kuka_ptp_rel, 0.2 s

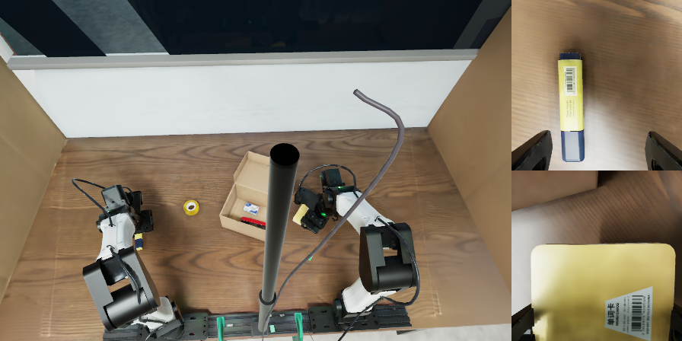R joints 3 92 54 -38 -14 -47, 312 -190 75, 21 26 -94, 80 -61 1, 79. L joints 25 86 51 -33 5 15, 304 376 95, 38 10 -92, 17 -98 -3, 57. Camera -119 28 1008, 56 -4 -83, -5 -100 1

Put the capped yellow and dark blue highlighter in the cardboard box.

R: GRIP(63.3)
L: PTP_REL {A1 2.15, A2 1.85, A3 -0.66, A4 2.66, A5 0.06, A6 1.19}
L: GRIP(56.1)
